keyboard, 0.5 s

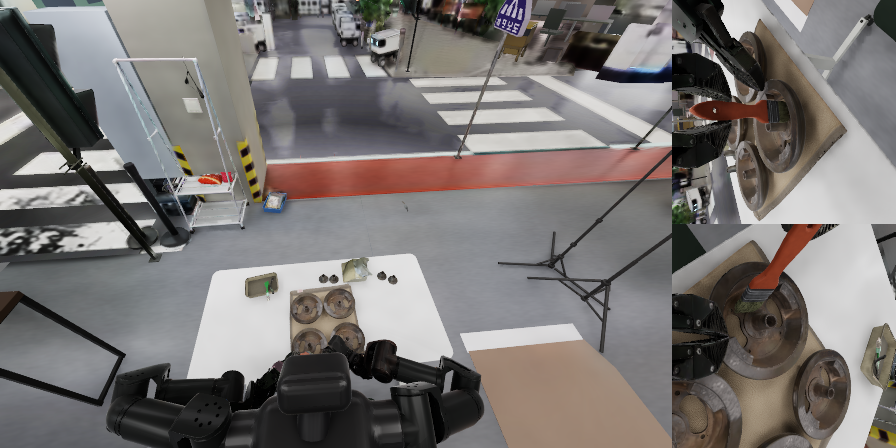R -42 1225 385, -57 70 43, 60 0 80, 0. L -132 1138 335, 43 64 64, -81 -3 58, 22. Camera 1278, 0 73 69, 100 0 0

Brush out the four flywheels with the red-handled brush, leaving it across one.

L> d1 r49 s1 x22
